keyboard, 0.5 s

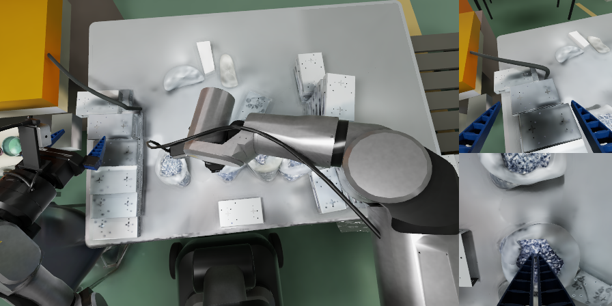R -31 664 120, -2 100 0, -16 0 99, 4. L -362 549 138, 12 59 80, 99 2 -16, 101. Camera 754, 1 98 18, 100 -1 0

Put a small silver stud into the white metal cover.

R> a6 r6 w2 k3 q1 j14 x4
